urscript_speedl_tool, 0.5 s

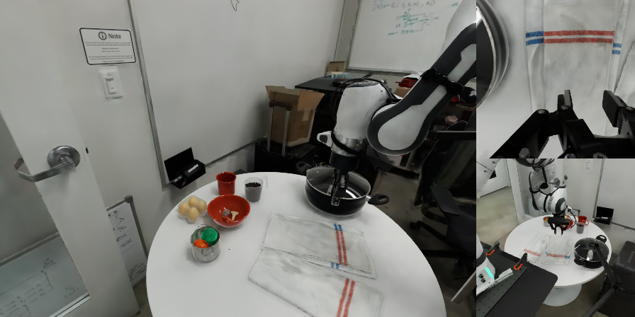R 298 437 574, 0 100 -1, -30 -1 -96, 39. Camera 624, 0 46 89, 100 0 0

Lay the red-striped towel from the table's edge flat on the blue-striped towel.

halt
